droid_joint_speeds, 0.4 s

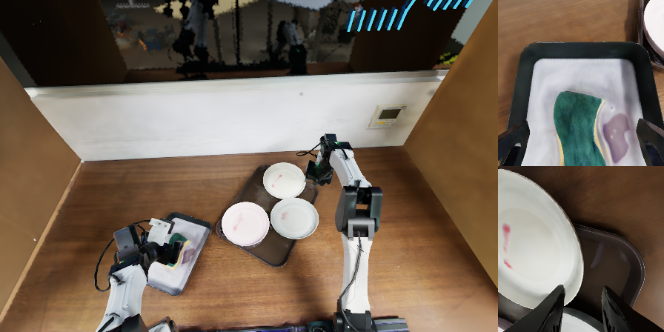R joints -5 138 124 -66 -13 21, 518 -255 78, 20 21 -96, -36 -89 -28, 31. L joints 23 67 31 -18 31 36, 288 276 100, 65 -27 -71, -37 -93 1, 86. Camera -69 26 889, 65 -3 -76, -6 -100 -1

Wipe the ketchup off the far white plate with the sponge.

[0.01, -0.02, -0.27, 0.28, -0.02, 0.02, 0.69, 0.05, 0.27, -0.22, 0.45, 0.05, 0.10, 0.08]
